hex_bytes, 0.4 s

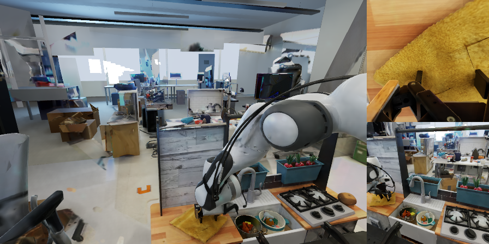R 120 693 654, -3 100 6, -99 -2 -15, 70. Camera 711, 0 28 96, 100 0 0

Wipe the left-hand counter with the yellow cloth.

7FA76D8028008008003A3
